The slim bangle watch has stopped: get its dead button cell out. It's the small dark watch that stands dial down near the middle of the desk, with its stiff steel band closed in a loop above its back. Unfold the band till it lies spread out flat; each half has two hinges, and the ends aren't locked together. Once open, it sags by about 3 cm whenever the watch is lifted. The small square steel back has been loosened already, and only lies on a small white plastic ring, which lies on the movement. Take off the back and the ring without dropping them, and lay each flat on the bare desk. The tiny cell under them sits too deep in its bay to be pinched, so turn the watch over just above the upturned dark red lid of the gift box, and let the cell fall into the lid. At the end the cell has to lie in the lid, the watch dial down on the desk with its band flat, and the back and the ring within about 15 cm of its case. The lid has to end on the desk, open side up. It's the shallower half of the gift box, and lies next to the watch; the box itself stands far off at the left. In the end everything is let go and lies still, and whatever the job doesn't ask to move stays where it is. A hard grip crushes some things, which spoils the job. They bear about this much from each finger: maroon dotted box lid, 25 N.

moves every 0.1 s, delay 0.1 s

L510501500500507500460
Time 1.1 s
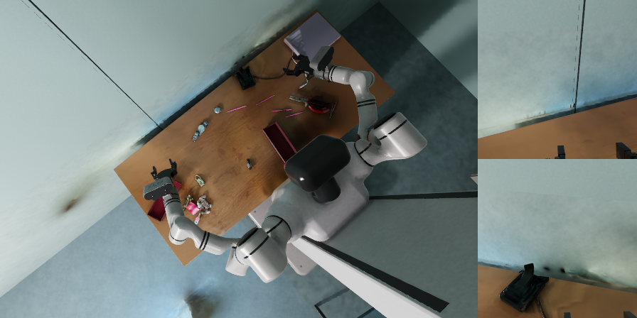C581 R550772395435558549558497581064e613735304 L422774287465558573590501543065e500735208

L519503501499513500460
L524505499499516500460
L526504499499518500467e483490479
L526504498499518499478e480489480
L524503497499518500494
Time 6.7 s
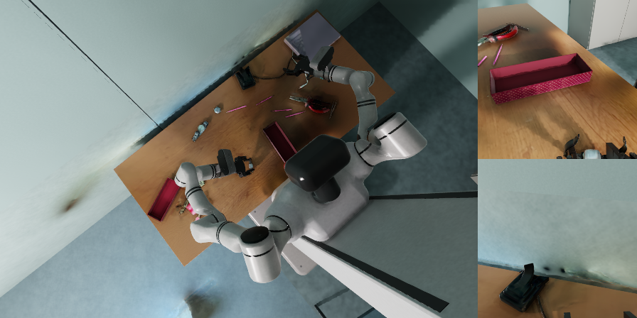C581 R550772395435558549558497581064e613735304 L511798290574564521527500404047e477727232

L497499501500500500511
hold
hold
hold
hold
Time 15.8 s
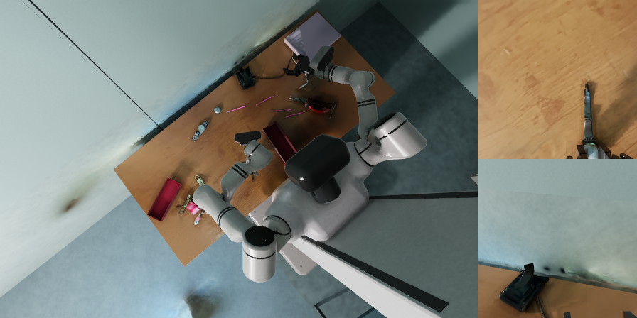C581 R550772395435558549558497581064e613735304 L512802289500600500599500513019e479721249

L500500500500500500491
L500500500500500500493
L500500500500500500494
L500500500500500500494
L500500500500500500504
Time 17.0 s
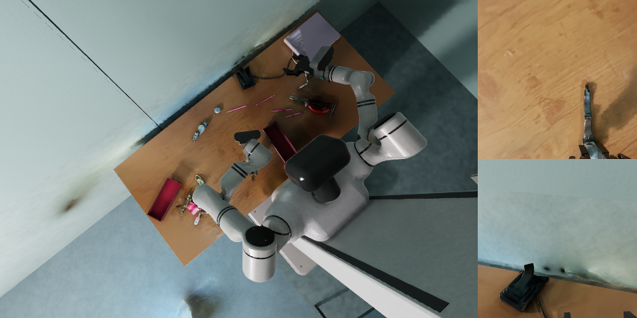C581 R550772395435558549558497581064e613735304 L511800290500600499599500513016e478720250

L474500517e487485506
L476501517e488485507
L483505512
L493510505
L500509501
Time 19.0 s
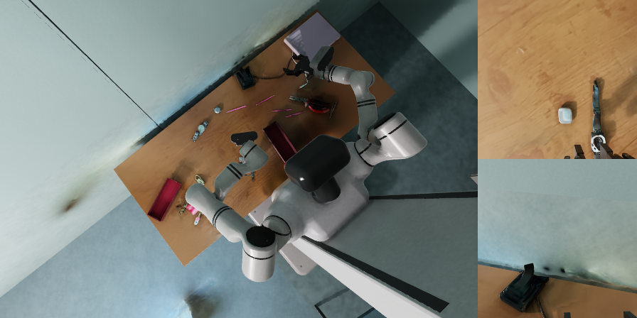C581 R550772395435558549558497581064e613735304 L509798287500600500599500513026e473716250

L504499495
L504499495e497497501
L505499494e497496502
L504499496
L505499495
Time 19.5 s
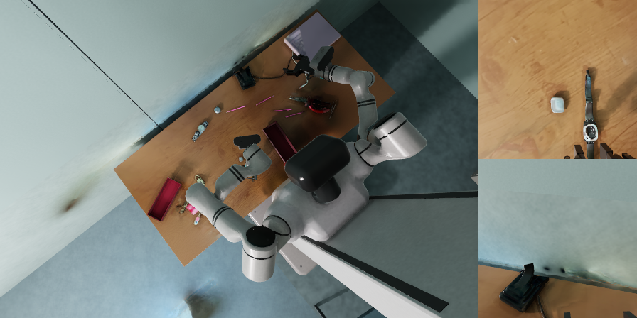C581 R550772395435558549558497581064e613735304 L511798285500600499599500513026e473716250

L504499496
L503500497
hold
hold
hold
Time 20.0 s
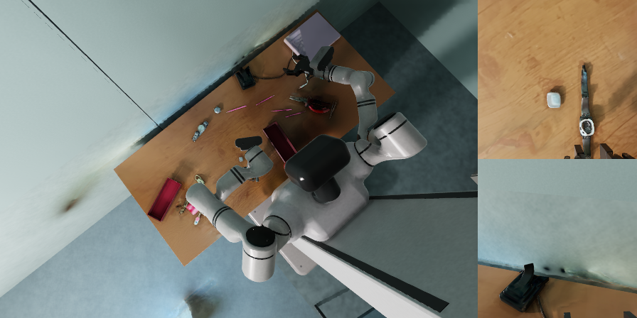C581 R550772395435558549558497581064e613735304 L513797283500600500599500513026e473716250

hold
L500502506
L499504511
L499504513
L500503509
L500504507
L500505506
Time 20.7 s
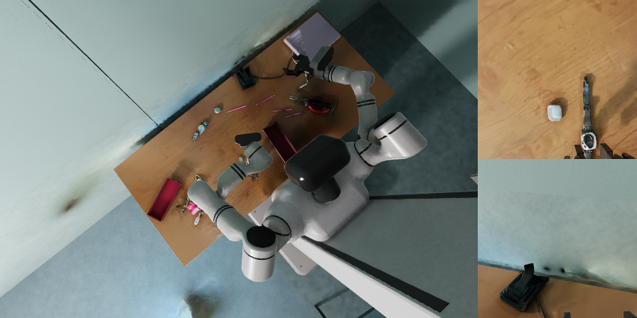C581 R550772395435558549558497581064e613735304 L512799287500600499599500513026e474716252

L500505505e499495505
L500505505e498494505
L498504504
L498504502
L499503500
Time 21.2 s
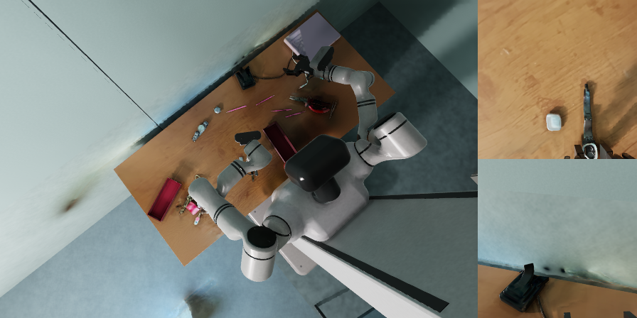C581 R550772395435558549558497581064e613735304 L512802289500600500599500513026e474715253

hold
L500501500500500500494
L500500501500500500494
L500500501500500500488
L500500500500500500489
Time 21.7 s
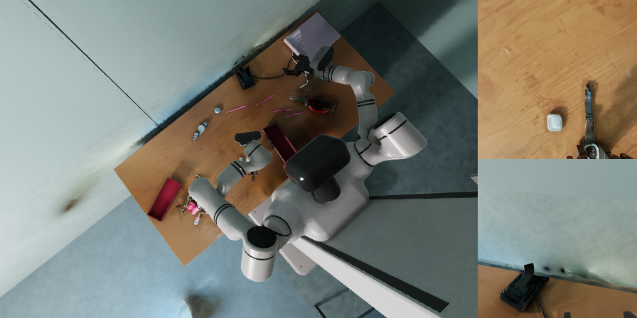C581 R550772395435558549558497581064e613735304 L512802289500600500599500513019e475715253

L500500500500500500491
L500500501500500500493
L500500501500500500495
L500500500500500500495
L500500500500500500504
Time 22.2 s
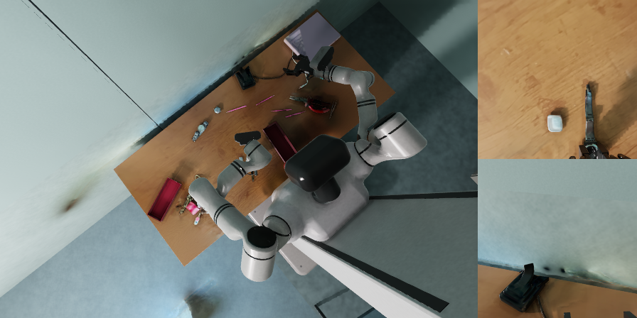C581 R550772395435558549558497581064e613735304 L512802289500600499599500513016e474715253

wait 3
L498495500
L496491500
L482493500
L471498499
L473505498
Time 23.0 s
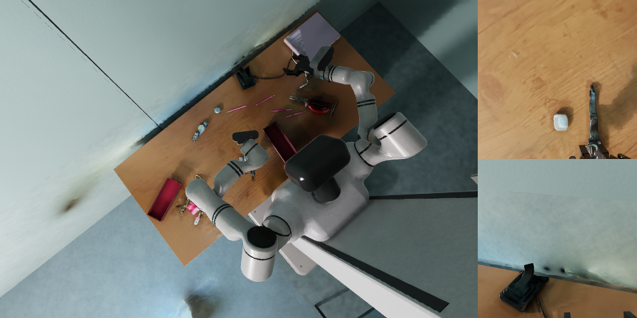C581 R550772395435558549558497581064e613735304 L508800289500600500599500512016e472714252

L483509499
L493509499
L497507499
L499504499
hold
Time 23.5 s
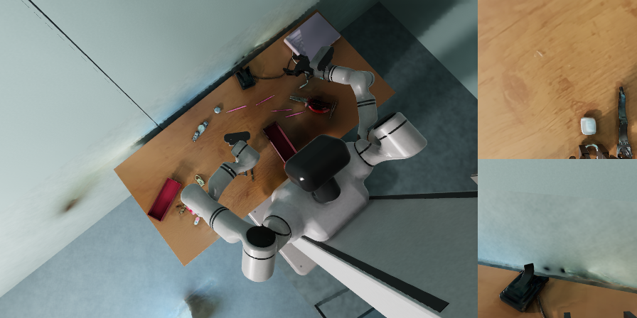C581 R550772395435558549558497581064e613735304 L502803289500600500599500513016e469713249

L499500499500500500514
L499500499500500500510
L501492499500500500506
L502485498
L509487495
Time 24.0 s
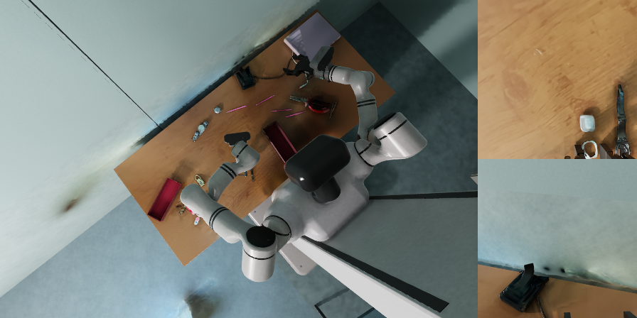C581 R550772395435558549558497581064e613735304 L503801288500600499599500513025e469713249

L514493492
L516496492
L513497494
L506498497
L505498497
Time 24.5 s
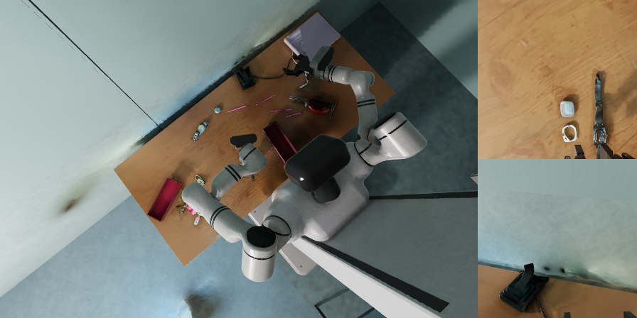C581 R550772395435558549558497581064e613735304 L508798285500600500599500513025e470714250

L506498497
L508499496
L507499496
L506499496
L506499496
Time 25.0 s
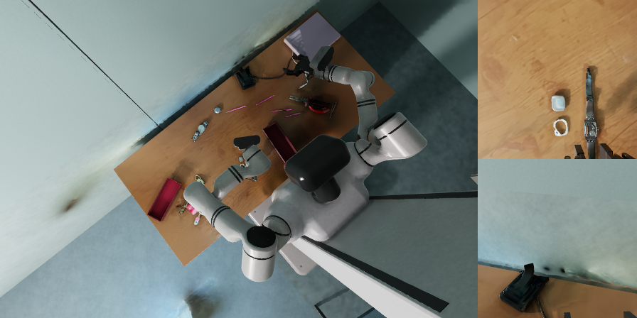C581 R550772395435558549558497581064e613735304 L511798284500600500599500513025e471714251

L505499498
L502499499
hold
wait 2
L500501502494500499500
L499503504487500499500
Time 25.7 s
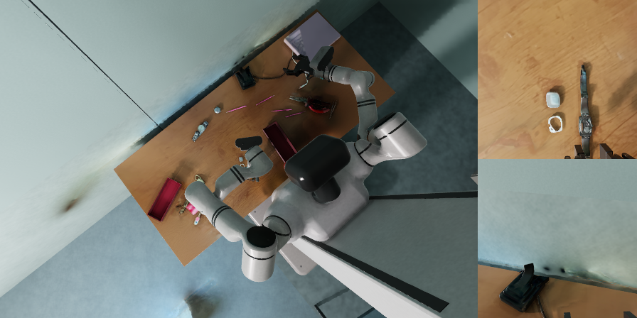C581 R550772395435558549558497581064e613735304 L513798283500600498599500513025e473714252

L501503507484500498500
L503502506482500497500
L503502507482499498500
L504502507483500498500
L505501504490501498500
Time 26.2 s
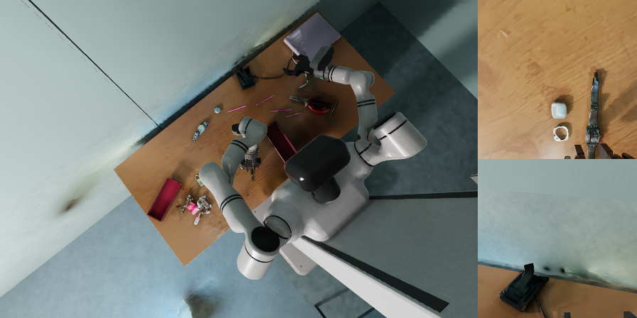C581 R550772395435558549558497581064e613735304 L511799286504595468599500513025e484710266

L505502501495500500500
L502505501496500500500e520492512
L502507502496500499500e528491514
L502504503
L503503501
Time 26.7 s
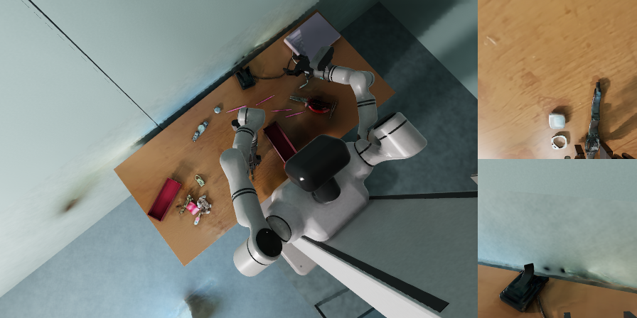C581 R550772395435558549558497581064e613735304 L512801287506591458599500513025e497705275

L502504500
L501503500
hold
L501501500500500500495
L501501500500500500495
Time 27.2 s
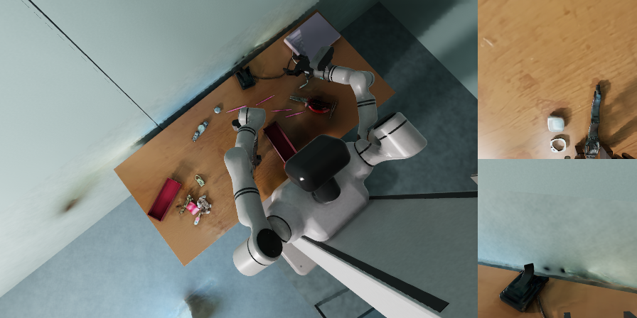C581 R550772395435558549558497581064e613735304 L512802287505591458599500513024e499705275

L502501500500500500492
L501501500500500500492
L501501501500500500492
L500500500500500500493
L500500500500500500495
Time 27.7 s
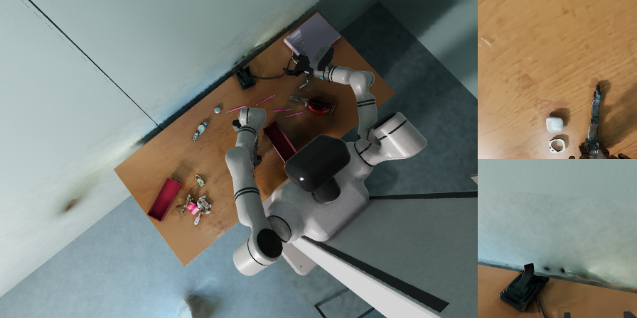C581 R550772395435558549558497581064e613735304 L512803287505591458599500513016e500705275

L500500500500500500495
L500500500500500500506
hold
hold
hold
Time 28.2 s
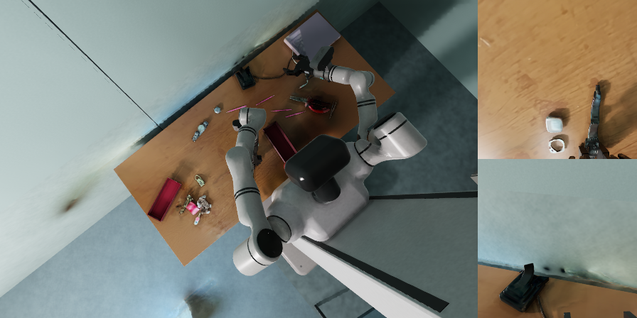C581 R550772395435558549558497581064e613735304 L512803287505591458599500513016e499705275

L500490500
L500479500
L498472501502502500500
L499470502504503499500
L502475504509506498500
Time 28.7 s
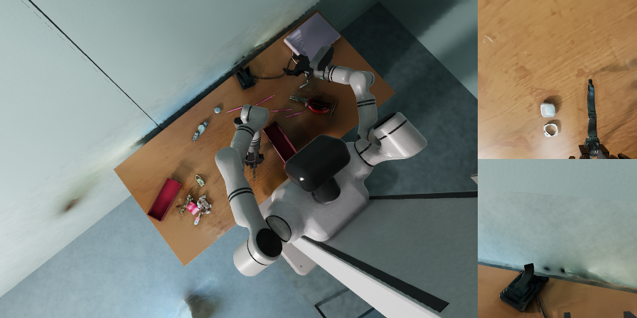C581 R550772395435558549558497581064e613735304 L514794288505592460599499511016e491702274

L505480507513509497500
L507485508515511497500
L507487509515510498500e477489491
L508489508514510497500e480490492
L507490509515510497500
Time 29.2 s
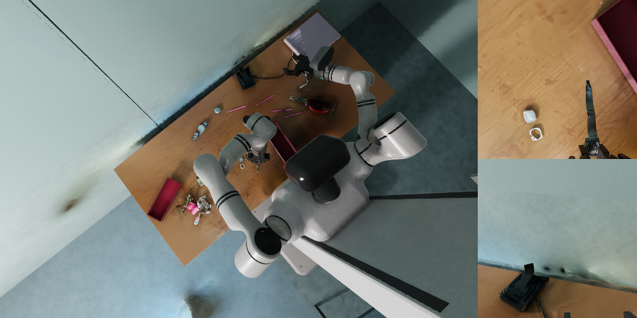C581 R550772395435558549558497581064e613735304 L519785291506598482600493493016e478698270

L507492509515510498500
L508493508515510497500
L509494508515510497500
L508496508515509497500
L510497509515510497500
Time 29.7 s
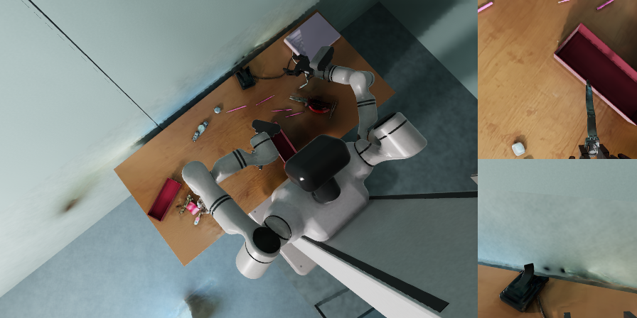C581 R550772395435558549558497581064e613735304 L525781296511599508596492472016e470697264

L509497508514510498500
L505498505509505499500
L503499505507504499500
L505498506509506498500
L506498505509506498500e494510486
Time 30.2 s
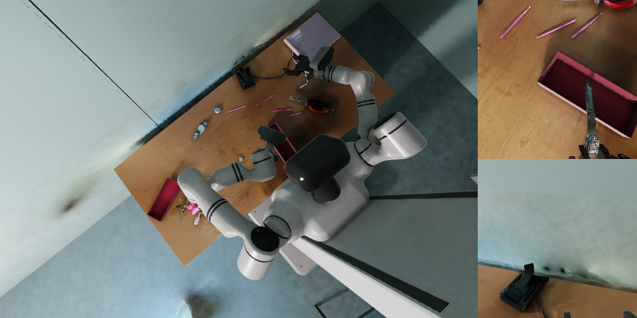C581 R550772395435558549558497581064e613735304 L529780299517595526591495459016e467700259

L502499503506504499500
L503500502505503499500
L504499503507504499500
L505498504508505499500
L503499504506504499500
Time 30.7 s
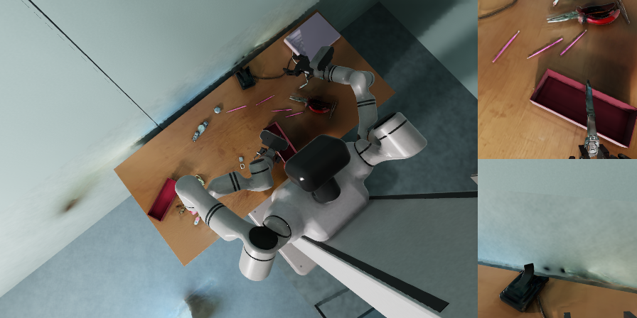C581 R550772395435558549558497581064e613735304 L532780301522591536587499451016e465703254

L500500502502502500500
L498500501
L498500501
L498500501
L498500501
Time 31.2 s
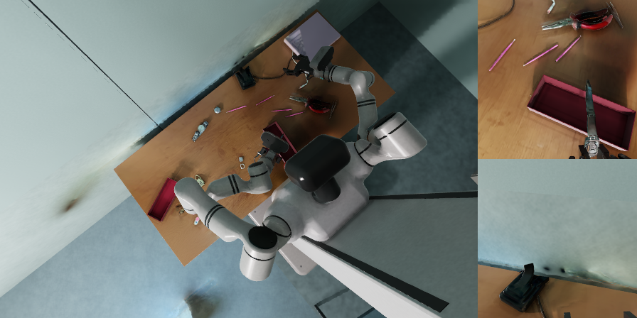C581 R550772395435558549558497581064e613735304 L533780301524589538585500448016e464704252

hold
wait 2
L504500505506500496500
L509501510512501492500
L512503510514502490500
L513502511514501490500
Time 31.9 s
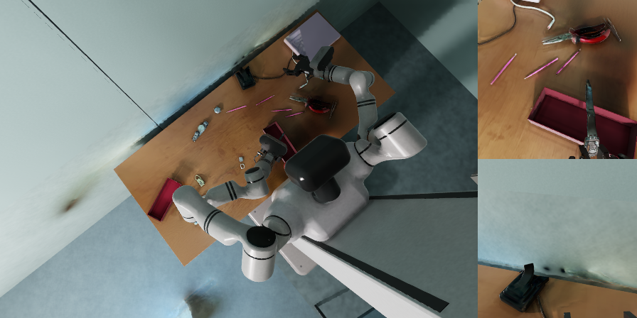C581 R550772395435558549558497581064e613735304 L535780305530582548585500447016e463709244

L511503511514500490500e508530446
L511504510515501490500e514530443
L510506508514499488500
L510506507514500488500
L509507505515500489500
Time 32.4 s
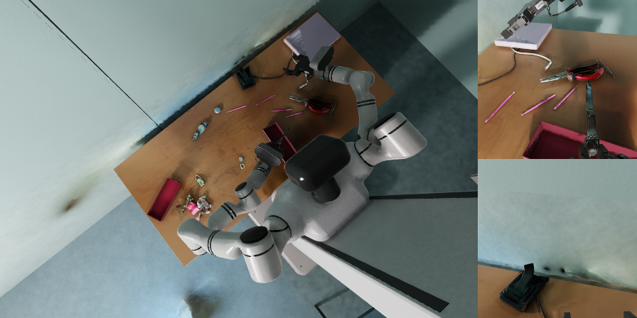C581 R550772395435558549558497581064e613735304 L540782311544560567584501445016e468721220

L508507504515500489500e526517471
L507506504514499487500
L505505506515499487500
L506506505516500489500
L507505505516500488500
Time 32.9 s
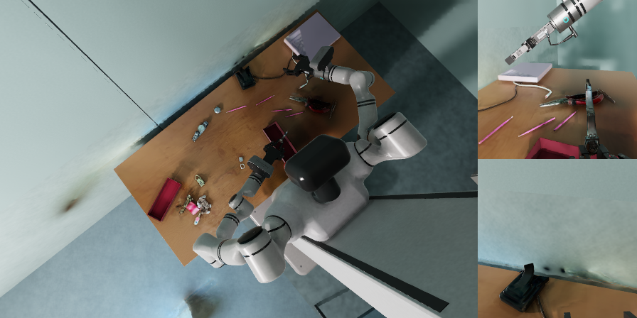C581 R550772395435558549558497581064e613735304 L542787313552530580583501445016e480729212

L508503505515501488500e530516538
L510501506514501489500e543514555
L508494507509500493500
L511490504505501496500
L505495501
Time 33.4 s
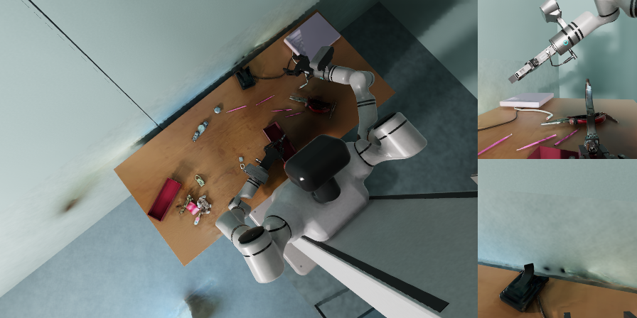C581 R550772395435558549558497581064e613735304 L543790315555506583584500445016e494735226

L502499501
L501495499494500503500
L499492497489500507500
L492494491484500511500e447478461
L489498490482500513500e458477473
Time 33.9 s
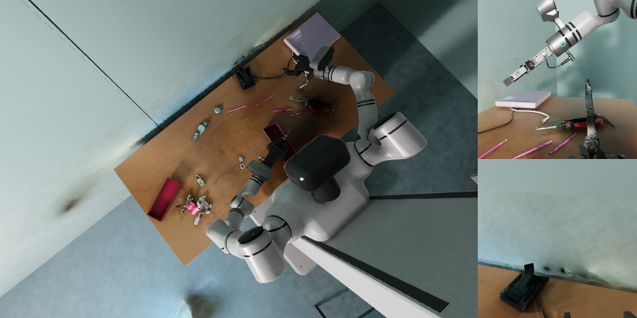C581 R550772395435558549558497581064e613735304 L546786316555515582583500445016e487733219

L491498491483500512500
L492495494484500511500
L493495493484499511500
L493494493485499511500
L493495492485500510500
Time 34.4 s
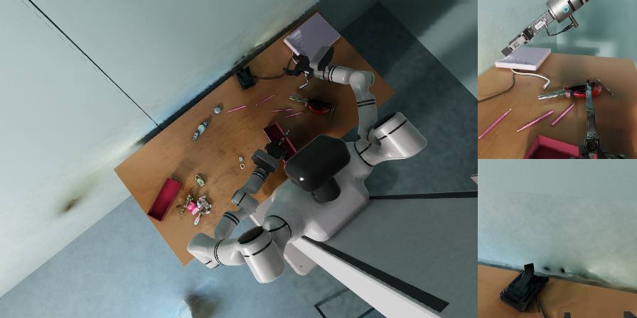C581 R550772395435558549558497581064e613735304 L542782312548550572583500445016e475726211

L492496492485500510500
L492495491485499510500e508508520
L492495490485499510500e510508526
L494496490486499508500
L495497493490500507500
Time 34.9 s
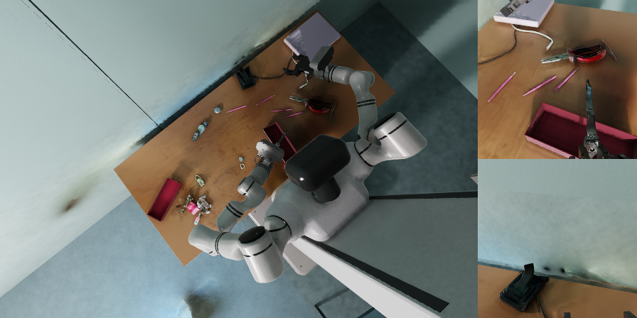C581 R550772395435558549558497581064e613735304 L537781306535576555585500447016e476727220

L496497494492500505500
L498498496495500503500
L499498497496500503500
L498498496494499504500
L498497497494500504500e498493524
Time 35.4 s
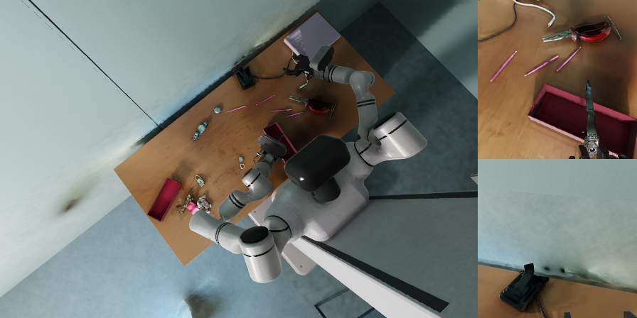C581 R550772395435558549558497581064e613735304 L534780303527585545585500448016e476726231

L498498497494500503500e496491523
L497500498496500503500
hold
hold
hold
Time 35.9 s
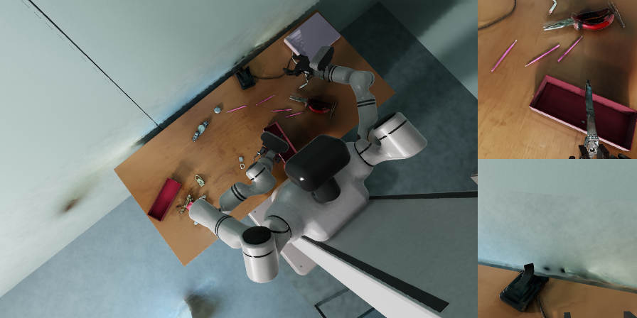C581 R550772395435558549558497581064e613735304 L533779302523589539585500448016e476724239

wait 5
L495501497495496501500
L491502494489492502500
L489502493486491503500
L490501492485491503500e503486530
L489501492485491504500e501483530
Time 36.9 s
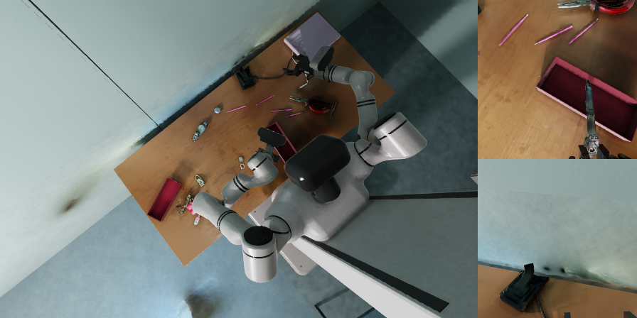C581 R550772395435558549558497581064e613735304 L529781299517595526591495460016e478723246

L487501493486491505500
L487503492486491504500
L489504491485491503500e502485521
L488505491485490503500e501482521
L487505494486490504500
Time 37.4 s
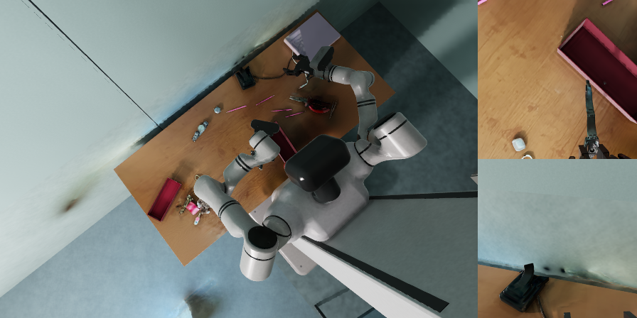C581 R550772395435558549558497581064e613735304 L523783294509600501597492479016e481716258

L487506493485490504500
L489508492485491503500
L489510492485490503500e508485517
L489510491485490504500e509484518
L487512494486490504500
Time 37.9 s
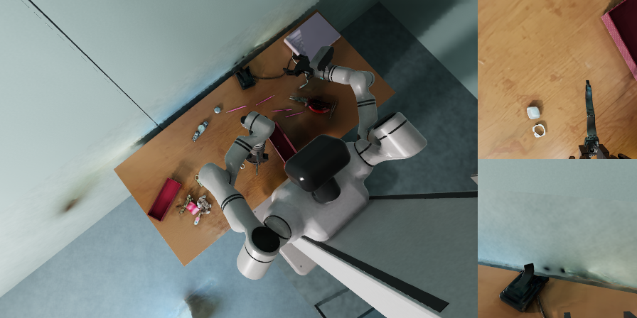C581 R550772395435558549558497581064e613735304 L516787290505596474600495500016e485710267

L489516493486491503500
L495519495490494502500
L500518498496497501500
L501514499498499500500
L499512499
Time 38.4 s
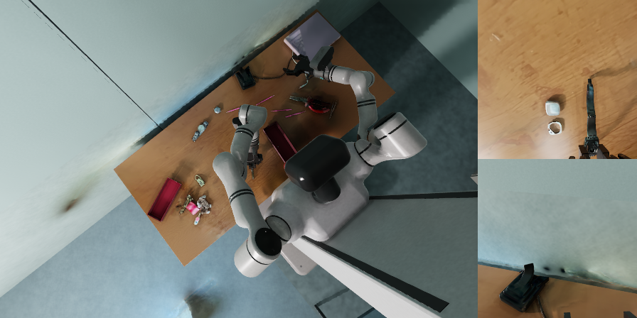C581 R550772395435558549558497581064e613735304 L512797287506591458599500513016e495707273

L501510500
L502508500
L500507500e504496503
L500507500e503496503
L500506501
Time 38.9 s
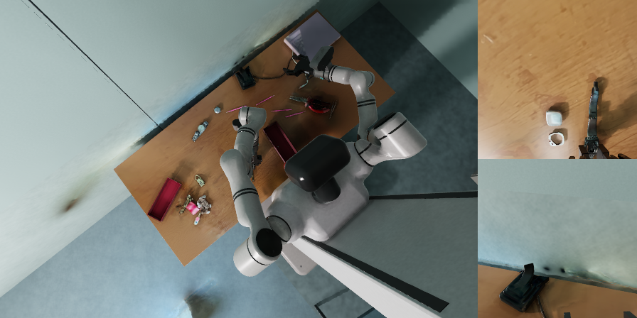C581 R550772395435558549558497581064e613735304 L512801287506590458599500513016e498706274

L500506501
L501504500
L500502501
L500502502
L500502502
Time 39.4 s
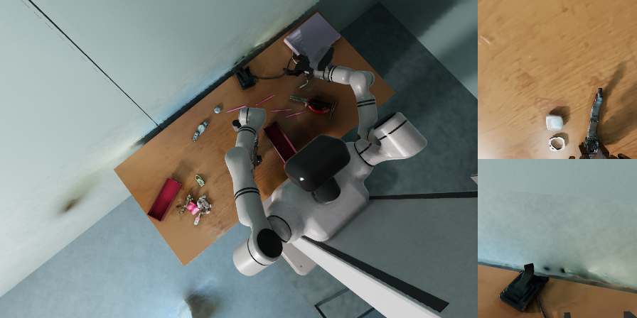C581 R550772395435558549558497581064e613735304 L512802287506590457599500513016e500705275

L500502502
L500502502
L500502502
L500502502
L500502502
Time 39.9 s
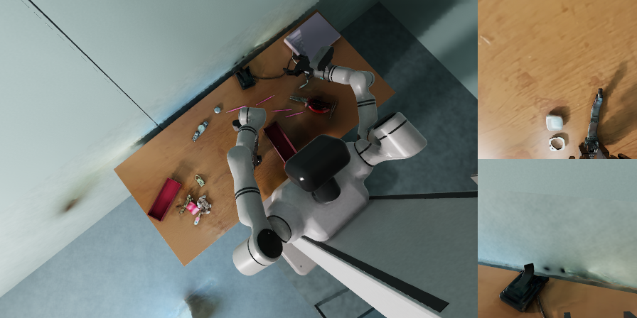C581 R550772395435558549558497581064e613735304 L512802287505590457599500513016e500704276

L500502502
L500502502
L500502502
L500502502
L500502502
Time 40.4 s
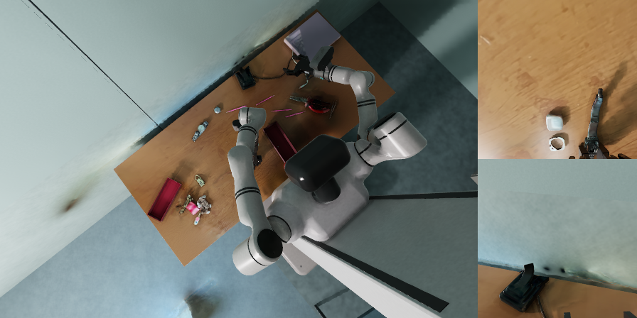C581 R550772395435558549558497581064e613735304 L512802287505590457599500513016e500704276

L500501502501500500514
L500501502501500500513
L499498500500500500509
L497497500
L497489500
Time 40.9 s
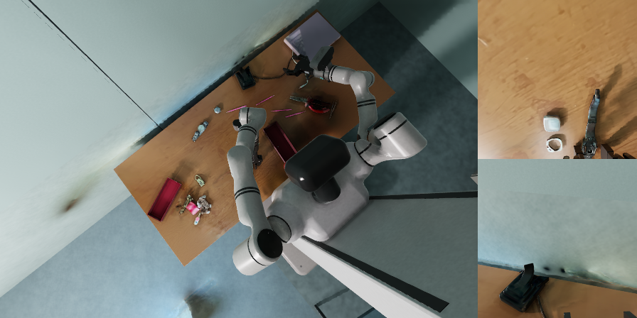C581 R550772395435558549558497581064e613735304 L513802287506590458599500513028e499704276

L499482498
L498474496
L497469494
L496472495
L497477496
